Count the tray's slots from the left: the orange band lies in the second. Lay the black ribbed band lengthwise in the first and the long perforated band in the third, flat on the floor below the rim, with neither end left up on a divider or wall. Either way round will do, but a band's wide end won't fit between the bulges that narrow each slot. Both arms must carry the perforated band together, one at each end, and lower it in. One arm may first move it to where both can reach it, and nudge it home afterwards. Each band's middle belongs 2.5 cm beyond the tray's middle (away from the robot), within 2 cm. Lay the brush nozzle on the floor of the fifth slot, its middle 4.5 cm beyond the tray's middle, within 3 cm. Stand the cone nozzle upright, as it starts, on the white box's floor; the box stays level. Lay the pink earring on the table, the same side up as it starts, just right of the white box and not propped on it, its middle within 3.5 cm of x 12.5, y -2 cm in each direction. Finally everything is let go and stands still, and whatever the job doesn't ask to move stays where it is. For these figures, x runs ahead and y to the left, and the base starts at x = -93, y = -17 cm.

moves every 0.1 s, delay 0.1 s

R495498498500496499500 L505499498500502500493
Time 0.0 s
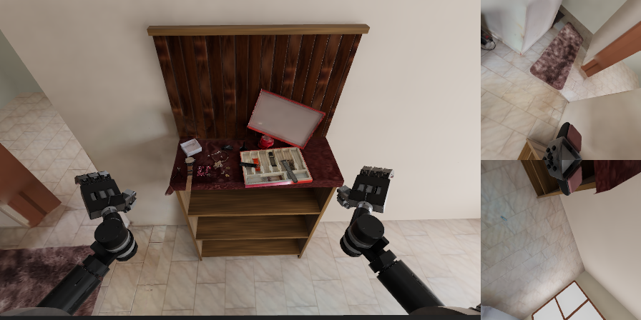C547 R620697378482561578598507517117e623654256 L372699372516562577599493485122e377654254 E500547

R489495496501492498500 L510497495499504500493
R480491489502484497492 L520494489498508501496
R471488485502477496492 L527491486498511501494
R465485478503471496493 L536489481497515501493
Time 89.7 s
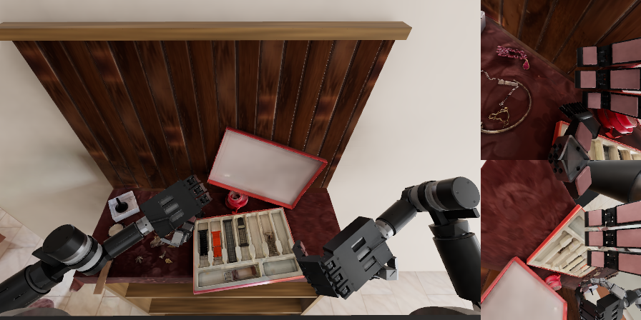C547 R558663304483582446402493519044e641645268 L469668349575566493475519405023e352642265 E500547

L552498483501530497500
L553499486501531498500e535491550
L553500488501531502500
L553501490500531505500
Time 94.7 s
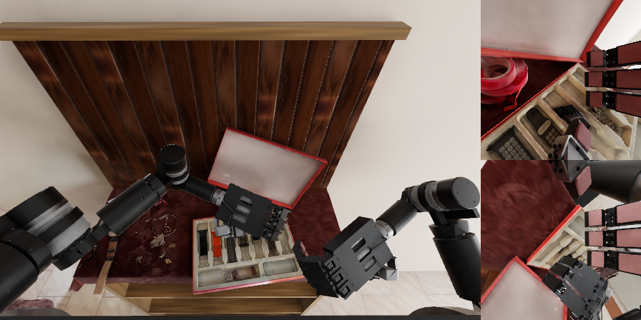C547 R558663304483582446402493519044e641645268 L517673339520580443406500467044e407623302 E500547

L492482501498496494500
L482482498496492491500
L475483496496488489500
L468488491497484491500
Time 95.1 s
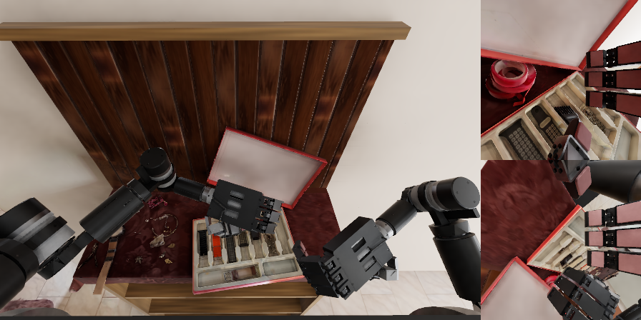C547 R558663304483582446402493519044e641645268 L510665338537574443411510456044e394631295 E500547

L464491486498482493500
L463493480500482498500e448530447
L465494476500482503500e451520451
L468494474501483505500
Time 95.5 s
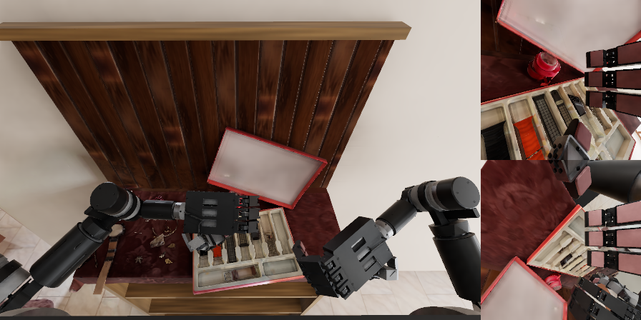C547 R558663304483582446402493519044e641645268 L496660331554571455427512432044e373643276 E500547

L470495474501485506500
L474494473501487506500
L476494473501488506500
L479495474500489506500
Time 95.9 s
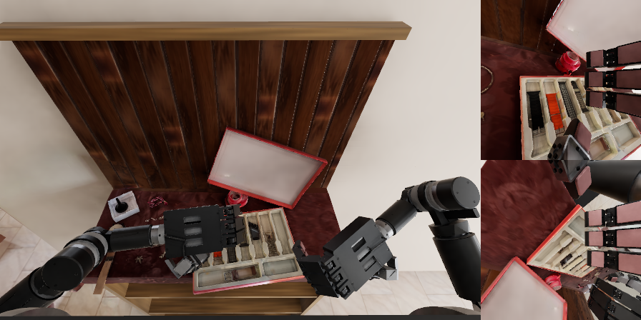C547 R558663304483582446402493519044e641645268 L484658319555576466442505419044e364648259 E500547

L482496474499490506500
L487497480500493504500
L492498486500495502500
L496499493
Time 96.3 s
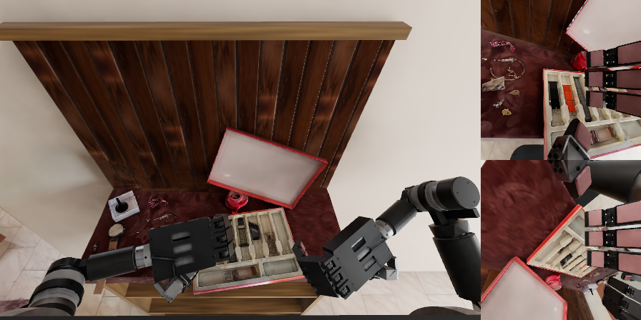C547 R558663304483582446402493519044e641645268 L478657310553580472452501412044e367653244 E500547

L500500498
hold
hold
hold
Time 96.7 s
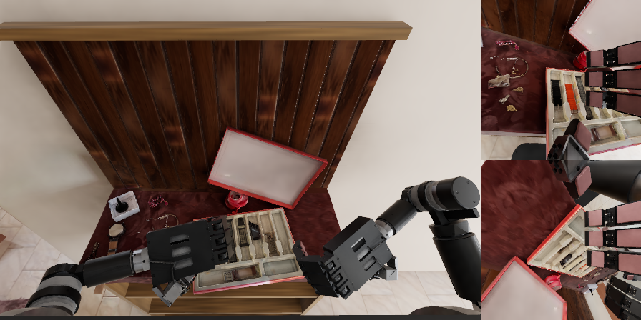C547 R558663304483582446402493519044e641645268 L478657310554580472452501412044e368653241 E500547

hold
hold
hold
hold
